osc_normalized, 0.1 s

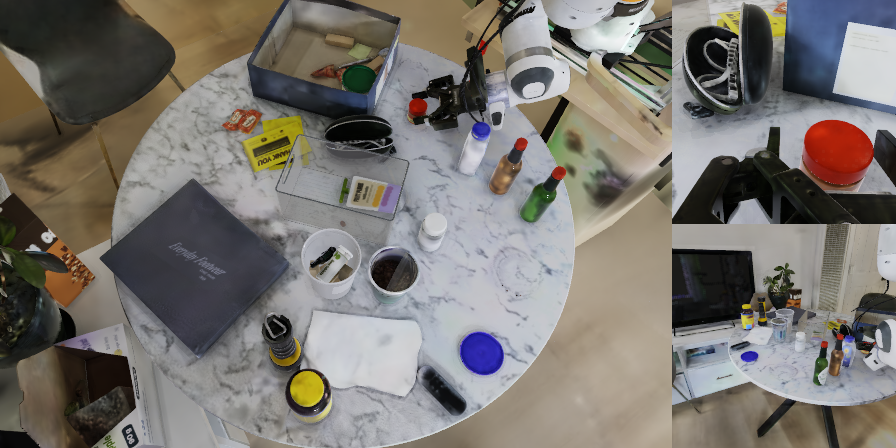R 444 -174 39, 68 -64 -36, -68 -73 0, 71. Camera 1135 309 1049, -30 -34 -89, -74 67 0

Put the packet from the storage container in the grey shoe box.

[0.015, 0.000, 0.130, 0.047, -0.002, -0.054, -0.59]
